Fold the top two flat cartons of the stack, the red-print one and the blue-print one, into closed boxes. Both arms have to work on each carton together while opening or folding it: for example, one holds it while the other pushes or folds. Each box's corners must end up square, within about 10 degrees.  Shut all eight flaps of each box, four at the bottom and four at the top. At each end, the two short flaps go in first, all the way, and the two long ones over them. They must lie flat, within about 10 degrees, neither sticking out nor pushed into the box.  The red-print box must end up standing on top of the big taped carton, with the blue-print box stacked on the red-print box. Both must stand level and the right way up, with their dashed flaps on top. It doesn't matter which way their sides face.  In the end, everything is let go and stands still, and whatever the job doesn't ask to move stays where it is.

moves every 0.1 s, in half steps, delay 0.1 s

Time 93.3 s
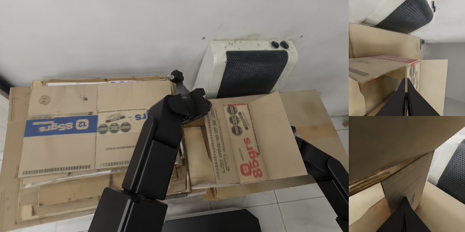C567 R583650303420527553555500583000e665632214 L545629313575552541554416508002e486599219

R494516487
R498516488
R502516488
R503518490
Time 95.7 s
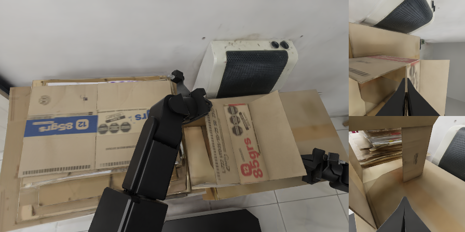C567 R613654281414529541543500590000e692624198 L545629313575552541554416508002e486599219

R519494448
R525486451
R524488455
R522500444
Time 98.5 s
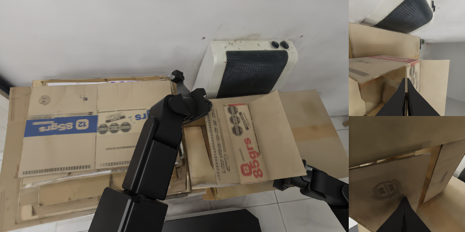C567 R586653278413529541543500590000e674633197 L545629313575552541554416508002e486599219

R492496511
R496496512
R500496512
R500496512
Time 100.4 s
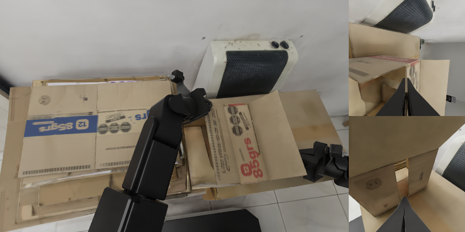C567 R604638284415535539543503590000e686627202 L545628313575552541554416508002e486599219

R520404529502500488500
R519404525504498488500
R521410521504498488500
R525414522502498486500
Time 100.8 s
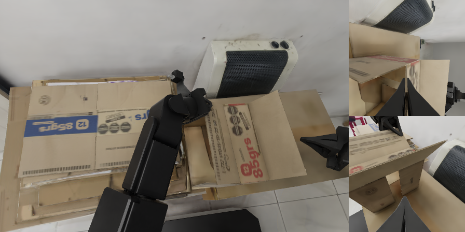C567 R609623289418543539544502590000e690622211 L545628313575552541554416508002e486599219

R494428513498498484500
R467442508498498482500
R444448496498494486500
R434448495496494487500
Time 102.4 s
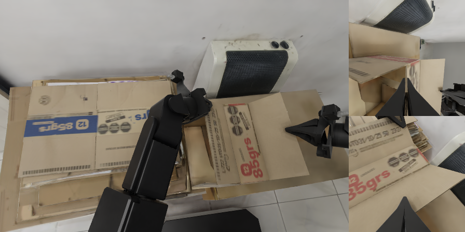C567 R595620293434568532542498591000e686613234 L545628313575552541554416508002e486599219

R544570500501504508500
R542578500501504508500
R539578497501504508500
R526582501501506508500
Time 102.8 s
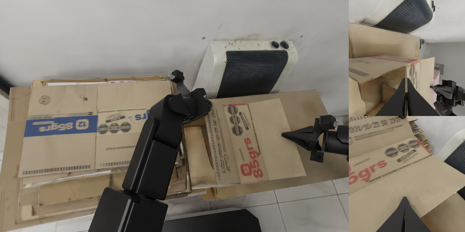C567 R598630293428560533541499591000e691614227 L545628313575552541554416508002e486599219

R508586497503504510500
R493590491502502512500
R490566487497502508500
R472552482497500510500
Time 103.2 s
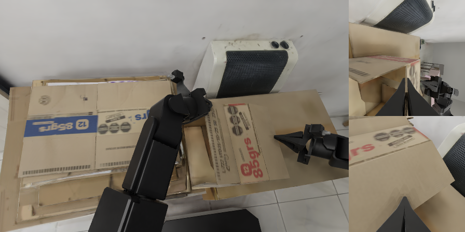C567 R600643295424552538543497590000e691617222 L545628313575552541554416508002e486599219

R462540485502498512500
R460548482500500512500
R465546477499500510500
R481536479495500505500
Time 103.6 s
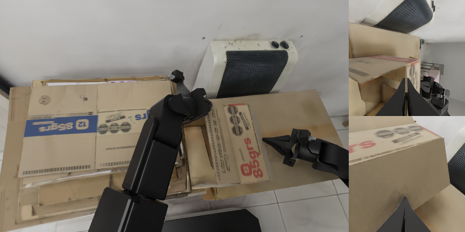C567 R593649294420544540543497590000e686621221 L545628313575552541554416508002e486599219

R484524484497498504500
R483516488
R480516487
R478512487497500504500
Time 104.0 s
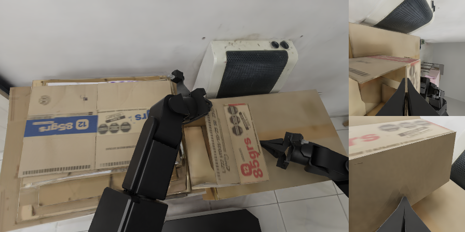C567 R590652293419543539543498590000e683622220 L545628313575552541554416508002e486599219

R481510489
R483512490499500504500
R482512487
R488512486
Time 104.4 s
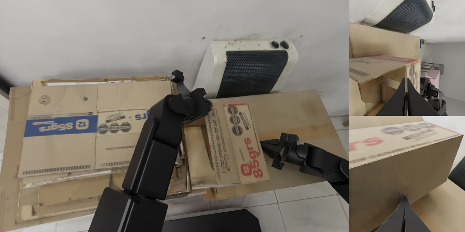C567 R586652293418540540543499590000e681624221 L545628313575552541554416508002e486599219

R492510487
R497510490
R497510490
R497510490
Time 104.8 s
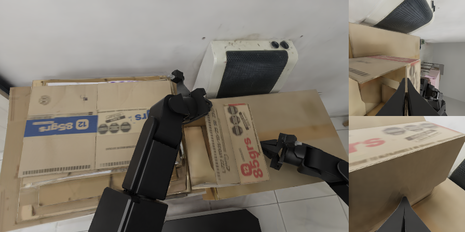C567 R585653292418540540543499590000e680624220 L545628313575552541554416508002e486599219

R497510490
R497510490
R499506492
R499502496
hold
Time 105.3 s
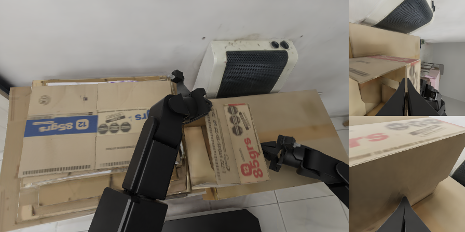C567 R585654291418540539543500590000e680624220 L545628313575552541554416508002e486599219

hold
R527490492500500498500
R556484485499502496500
R558484488
R577482496501504492500
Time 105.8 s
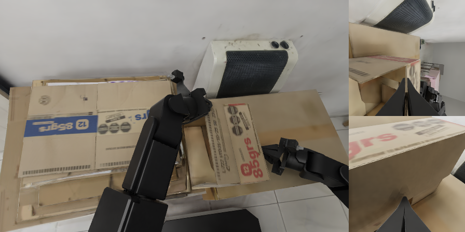C567 R588653288418542539543501590000e683624217 L545628313575552541554416508002e486599219

R577472494501504494500
R564472492
R570480489501504494500
R572476488499504494500
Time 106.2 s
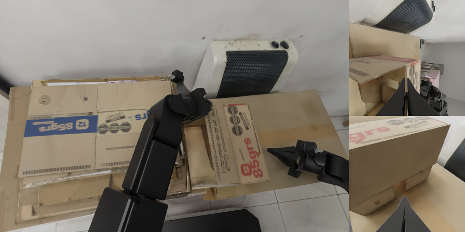C567 R599651286420544540545500589000e692621213 L545628313575552541554416508002e486599220

R564476490
R571482510499500490500 L528490504500500502499
R572480520496498487500 L553478509499500504499
R583480531498500484500 L574472506500506502499
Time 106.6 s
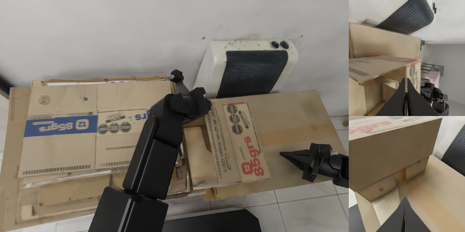C567 R608649283422549538545502589000e699616210 L546628314573553542554417511002e486599221

R589472544500500484500 L589472502502510502499
R587472544498500484500 L591478502503508504499
R587478542498502482500 L581482501503506506499
R589478540498502482500 L585486499501508508499
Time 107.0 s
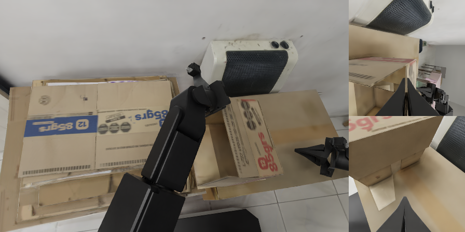C567 R621647287426558534543502590000e706609213 L557624317572556542557418511002e491598227

R590478538496500483500 L587490502501506510499
R585476540498502484500 L585494501499506510499
R562482533502504488500 L585498497498506512499
R530484518 L582500503500504518499
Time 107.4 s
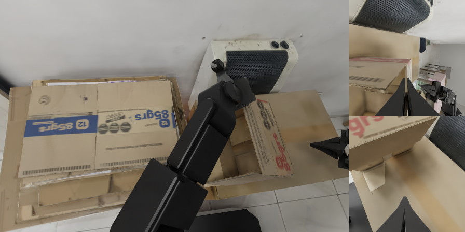C567 R634646291432566531542501591000e711602216 L571623318569561540562423511002e499598234

R513488512 L578502503499506520499
R513486512 L581508501497506522499
R513486512 L576514508497502524499
R513486512 L573518512497502526499
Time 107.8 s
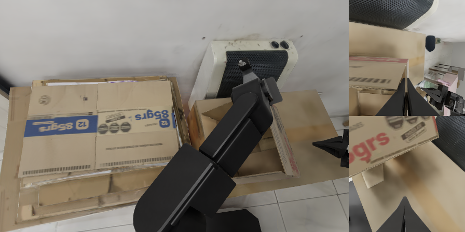C567 R635645291432567531542500591000e712600216 L586624319560571538573432511002e509595243

R513488512 L548514506498502516499
R511492510 L545516508498500518499
R507496505 L551518511497498524499
R504498501 L558524516496500528499
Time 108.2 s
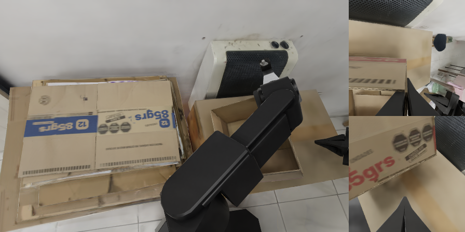C567 R636644293433567532543499590000e713600217 L597627321550579536581443513002e521591250

R491518507 L560530506495502525499
R480538513 L545528508497500524499
R470552516 L537522513499500522499
R453550508497498506500 L533518512499500520499
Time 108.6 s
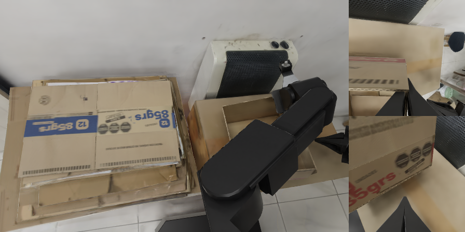C567 R638647296435567534544497590000e712600217 L609632321537587533589457513002e537585256

R458542500497496504500 L520514513500498516499
R464530499 L509504509499498508499
R462516497e473528502 L501496506e507482507
R454512494e472530500 L499490506e499482508
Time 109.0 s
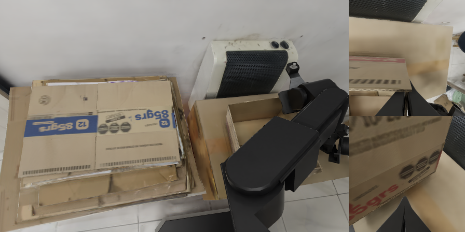C567 R634653297434568533544498590000e707604220 L614636322529590531592465515002e546582258

R461510493 L499486508
R473510492 L497488508
R475512493 L499488506
R469512492 L499490506
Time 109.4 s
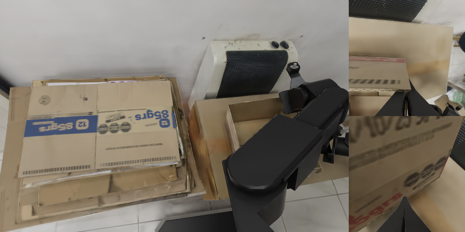C567 R630654297433567533543499590000e705607220 L614636322529591531593466514002e546581258

R463514489 L499492504
R465514487 L502494500
R471510488
R475508491
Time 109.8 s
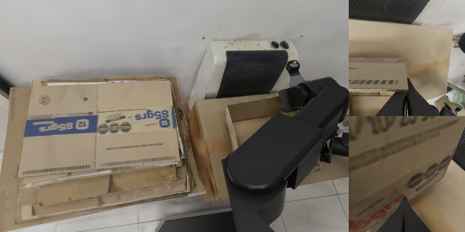C567 R628654297433567533543498590000e704608220 L613635323528590532593466515002e546580259

R479508491
R477508489
R477508489
R477508489
R481506489
R493506493
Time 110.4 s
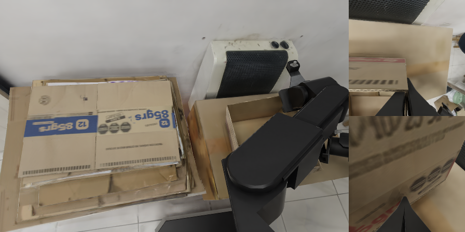C567 R626655297433566533543499590000e703609220 L613635323528590532593466515002e546580259

R497506494
R497506494
R497506494
R497504496
R497502496
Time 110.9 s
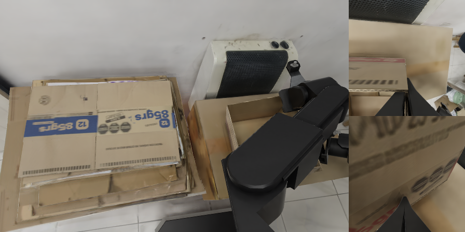C567 R626655296433566533543499590000e702609220 L613635323528590532593466514002e546580259

hold
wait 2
L500496498500500500524
L498494498500500500524
L489466490502500500519
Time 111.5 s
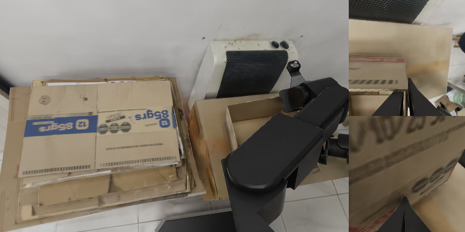C567 R625656296433567532543499590000e702609220 L613634322529590532593466514014e545580259

R503494504 L476446483
R503494506 L478446487
R509504507 L485450488
R517516508 L491456481
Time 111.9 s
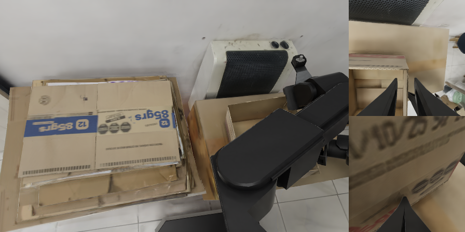C567 R625656295433566532543499590000e702609220 L610625320528590533593466515025e539577260

R521526507 L482474481508516501500
R525534507 L474492484518528502500
R524534505 L460514481519530507500
R524534505 L462520479519530507500e433500487
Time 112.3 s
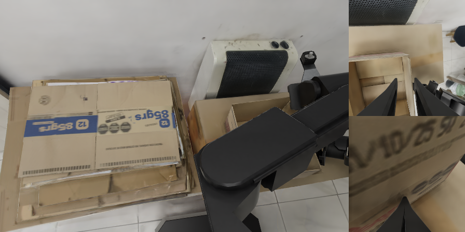C567 R627660296432566533542498591000e702609220 L607619317533587536594465500025e531575259

R524534505 L471520474519532507500e439498486
R522532505 L471520472517534506500
R522530505 L468512480519532507500
R519526507 L464516479519530507500
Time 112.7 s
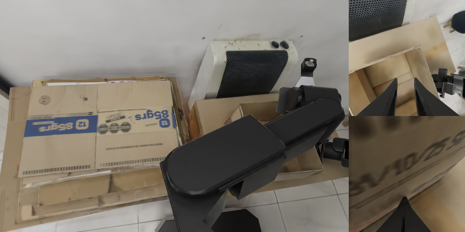C567 R630666296432566533542499591000e702609220 L602620313539583540591470472025e519574257

R521524507 L466516479519530507500
R521522509 L466514479517530506500
R521522511 L466514479519532507500
R522520513 L464512483520530505500
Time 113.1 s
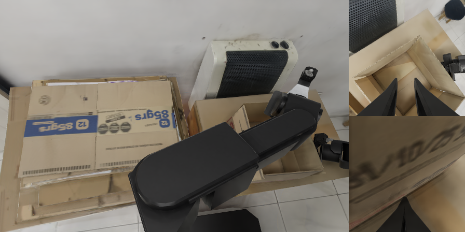C567 R633671295432566532542499591000e702609220 L597622309547578541583478448025e509573253

R521482509498504498500 L464524485517528506500
R520444503498506498500 L465536487517526506500
R519412496502504500500 L470546486515524506500
R540414491503504494500 L463552489515522506500
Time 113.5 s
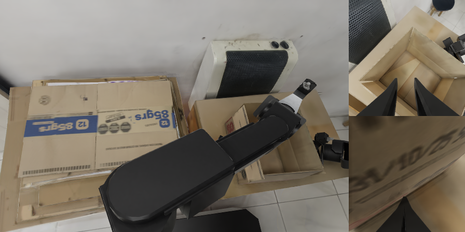C567 R633667294433567531543502590000e703609219 L593624305555573541569489428025e501571250

R544420490503504494500 L461556487515522508500
R532418488503504496500 L455562490513520508500
R514420484 L464550495505510507500
R505424478 L473540502497498506500
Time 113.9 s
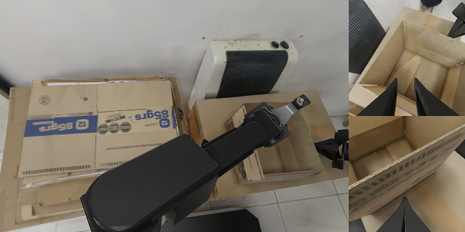C567 R637653292435569532546501589000e710604215 L590629302561568539554500416025e497571247

R499432476503500496500 L487526504
R504454484 L490524503
R508460489 L492524501
R511464491 L492524501
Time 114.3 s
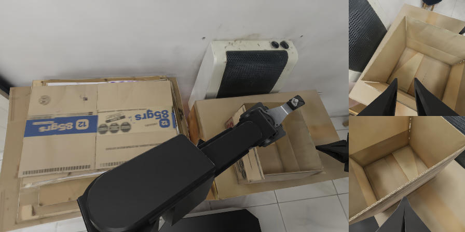C567 R634642288436569533546500589000e713602212 L588630303561569540554501416025e496571247

R512464489e514490486 L494520499
R511470491e512492487 L496512499
R509474493500504500500 L498506500
R507478495
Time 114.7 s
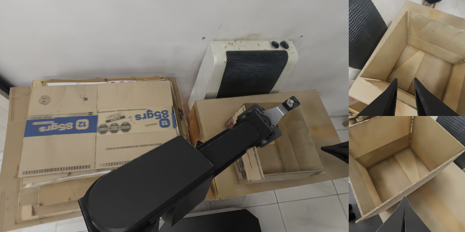C567 R634637285436570533546500589000e714601211 L587633303560570540555500417025e496572247

R509480495
R512482498
R513482496
R516484498
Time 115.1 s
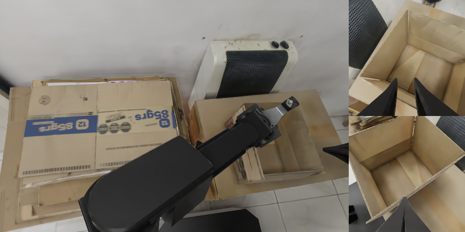C567 R632634284436569533546501589000e714601210 L587633303559570540555500417025e496572247

R516488500
R518494502
R518496504
R518496504
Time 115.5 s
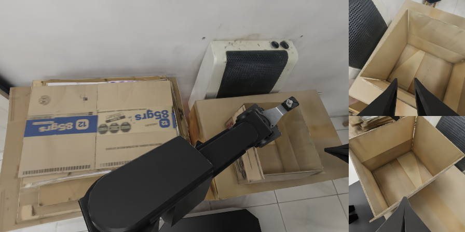C567 R632633283436569533546500589000e714600210 L587633303559570539555500417025e496572247

R518496504
R518496504
R514498504
R506500501
hold
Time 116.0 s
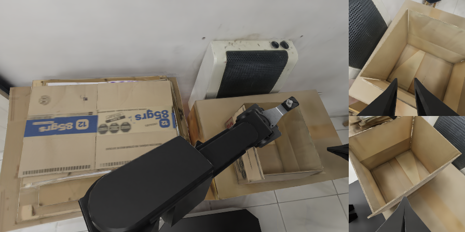C567 R634632284437570534547500588000e715599210 L587633303559570539555500417025e496572247

hold
R473502502 L498502500500500500476
R443504504500500498500 L496504501500498500476
R413500504 L494506501500498500488
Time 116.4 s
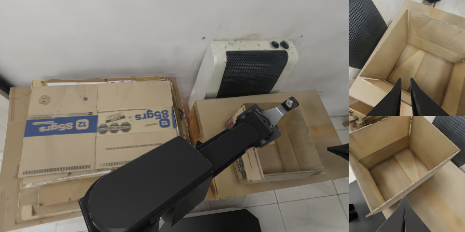C567 R635634284440572534549500587000e715600210 L587633303559570539555500417006e496572246

R433516503503492508500 L482530500
R487540506503494506500 L468554498
R525552511 L462558497
R545546508497504496500 L448542497497496504500
